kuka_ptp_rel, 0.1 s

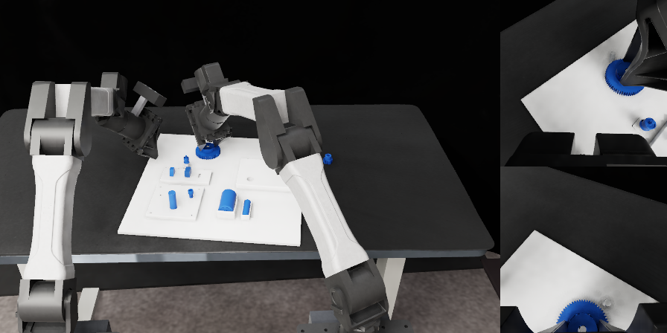R joints 25 145 126 -27 0 0, 569 9 29, 63 28 -73, 41 -91 0, 37. L joints -4 135 105 -25 32 37, 547 144 19, 45 -56 -69, -78 -62 0, 0. Camera -542 -43 776, 81 -4 -59, -5 -100 0

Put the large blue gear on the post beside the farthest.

R: PTP_REL {A1 -0.06, A2 -0.82, A3 -0.36, A4 0.00, A5 -0.02, A6 -0.03}
R: GRIP(38.3)
L: PTP_REL {A1 -0.04, A2 -0.05, A3 -0.09, A4 0.06, A5 -0.02, A6 -0.03}
